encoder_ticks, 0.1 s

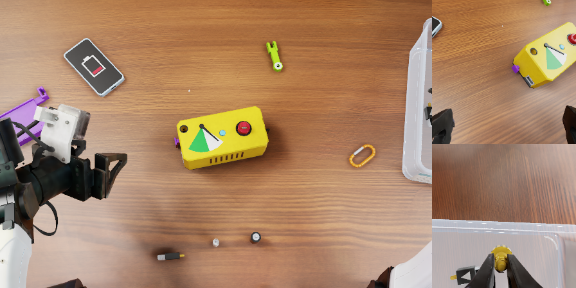R joints -18 110 85 -61 30 77, 324 -446 117, -11 -49 -87, -99 15 4, 9. L joints 14 56 37 -40 38 20, 251 208 158, 55 -50 -67, -38 -86 32, 81. Camera 19 35 906, 31 -2 -95, -1 -100 1
1838,3294,3013,1349,2389,2929,9,2211,2687,2472,1592,2483,2280,81

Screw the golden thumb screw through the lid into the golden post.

1854,3257,3079,1262,2335,2941,0,2192,2711,2475,1633,2533,2160,76
